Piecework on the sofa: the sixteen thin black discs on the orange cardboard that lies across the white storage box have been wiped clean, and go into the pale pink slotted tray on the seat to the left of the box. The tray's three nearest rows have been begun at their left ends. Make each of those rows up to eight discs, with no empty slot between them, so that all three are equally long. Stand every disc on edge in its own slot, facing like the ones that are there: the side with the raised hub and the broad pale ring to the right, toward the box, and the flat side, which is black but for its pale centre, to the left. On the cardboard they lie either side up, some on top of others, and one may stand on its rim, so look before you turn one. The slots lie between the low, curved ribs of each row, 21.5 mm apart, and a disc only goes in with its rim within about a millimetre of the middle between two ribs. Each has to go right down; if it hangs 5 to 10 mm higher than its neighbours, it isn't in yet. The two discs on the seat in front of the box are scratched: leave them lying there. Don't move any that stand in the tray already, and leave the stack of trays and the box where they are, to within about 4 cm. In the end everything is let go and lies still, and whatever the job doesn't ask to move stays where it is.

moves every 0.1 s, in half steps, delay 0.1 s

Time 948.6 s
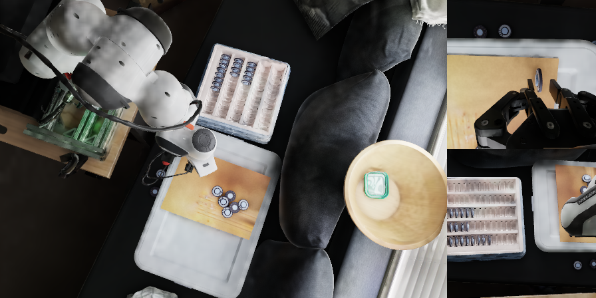C577 R469834318483598506535500594032e448664334

hold
R500500500500500500468
R500500500500500500468
R500500500500500500470
R500500500500500500481
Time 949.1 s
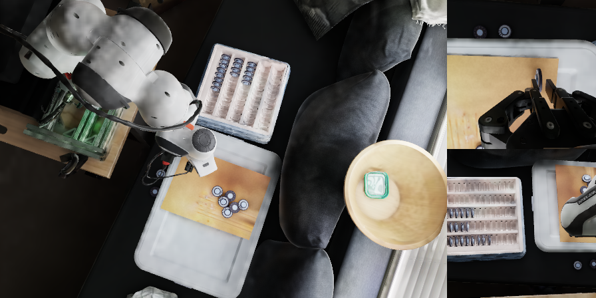C577 R469834318483598506535500594009e448664334

R500500500500500500491
R500500500500500500494
R500500500500500500494
R500500500500500500494
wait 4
R500486500
R500470500
R501448503
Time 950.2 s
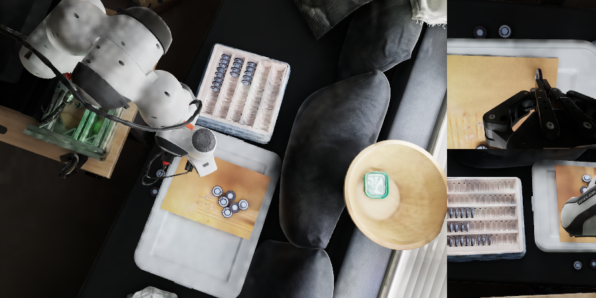C577 R469833318483598506535500594006e447663335

R504428506
R514428531500498496495
R525432554
R539458594499498493495
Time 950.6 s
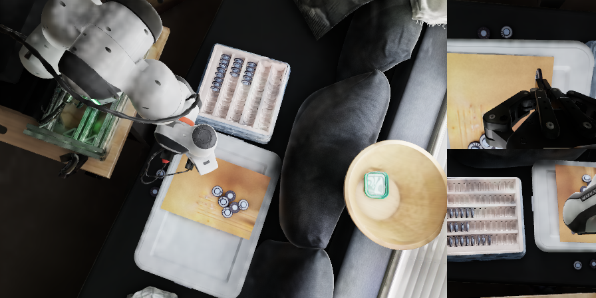C577 R470824320484599505534501594006e445657340

R552484623499498493495
R567510647498498490495
R578528661499500488495
R582538663497500488495
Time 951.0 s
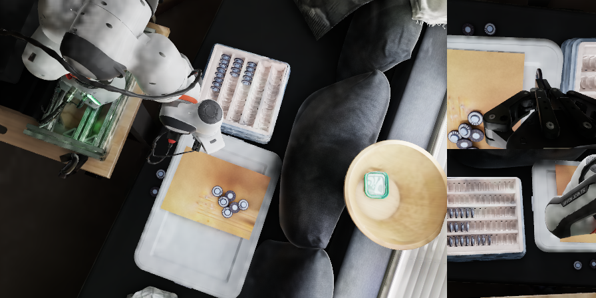C577 R479821339487599503532501595006e447654350

R583544660498500486495
R585550656498500486495
R586554650497500488495
R590556645497502488495
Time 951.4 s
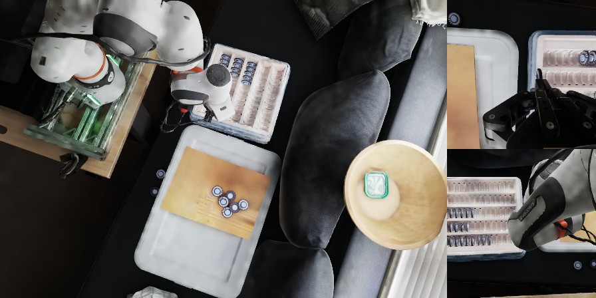C577 R488824361492600502531501595006e454656362

R593558644497502488495
R586562634496502489495
R581564627496500489495
R571568611497500492495
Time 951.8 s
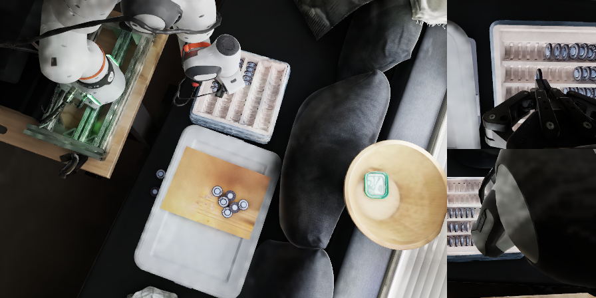C577 R499829385497600501530500595006e460662378

R563572599498502495495
R553574579
R545576564
R535574543
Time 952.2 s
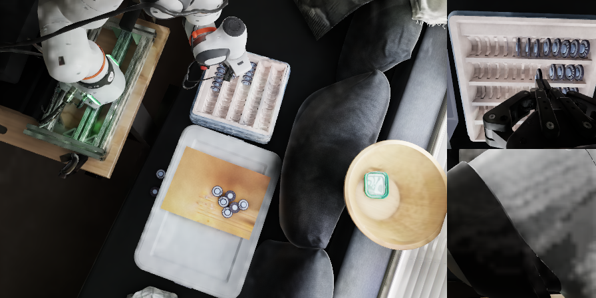C577 R506836403500600501529500596006e464670390

R526572530
R518566513
R514558502
R512546497
